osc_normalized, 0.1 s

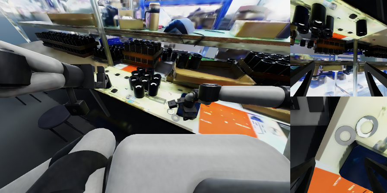R 345 -178 91, 0 0 -100, 100 0 0, 89. L 322 253 361, 78 2 -63, -2 100 0, 89. Base. Camera 62 58 537, 69 1 -72, 0 -100 -1

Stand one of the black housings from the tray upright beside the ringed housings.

[0.000, 0.000, 0.000, 0.000, 0.000, 0.000, -1.00, 0.000, 0.000, 0.000, 0.000, 0.000, 0.000, -0.98, 0.028, -0.015, 0.013]
